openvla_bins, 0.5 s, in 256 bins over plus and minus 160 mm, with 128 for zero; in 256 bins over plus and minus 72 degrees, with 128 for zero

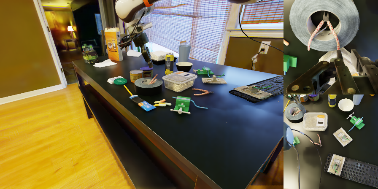R 49 -162 753, 39 86 33, 12 -41 91, 21. Camera 327, -5 -89 -45

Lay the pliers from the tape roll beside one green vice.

128 127 128 128 128 128 64
